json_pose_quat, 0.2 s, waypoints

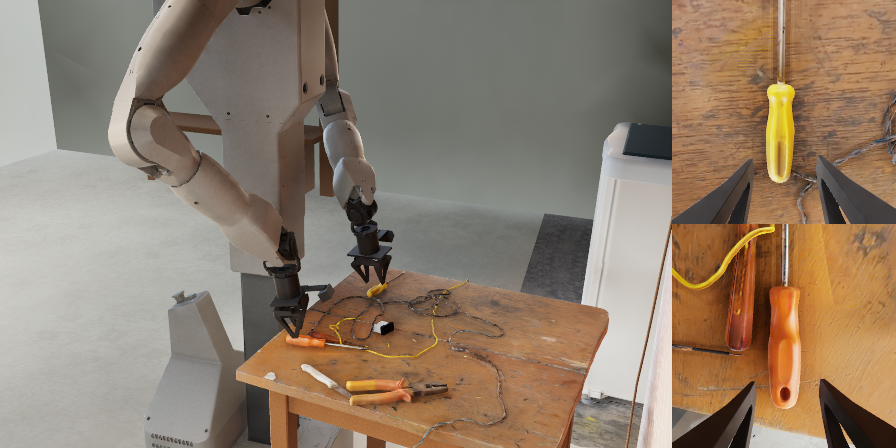R 188 -274 42, 17 2 -99, 12 -99 0, 45. L 290 47 48, 14 14 -98, 97 -23 11, 45. Base. Camera 777 -1748 886, -30 89 -34, 95 32 0
{"right": {"position": [0.188, -0.274, 0.042], "rotation": [0.004, -0.995, -0.058, -0.085], "gripper": 0.045}, "left": {"position": [0.290, 0.047, 0.048], "rotation": [0.010, -0.779, -0.619, -0.099], "gripper": 0.045}, "base": [0.000, 0.000, 0.000]}

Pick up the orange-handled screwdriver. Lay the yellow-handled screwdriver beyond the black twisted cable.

{"right": {"position": [0.189, -0.275, 0.038], "rotation": [0.002, -0.994, -0.056, -0.092], "gripper": 0.046}, "left": {"position": [0.291, 0.050, 0.043], "rotation": [0.010, -0.781, -0.616, -0.101], "gripper": 0.046}}
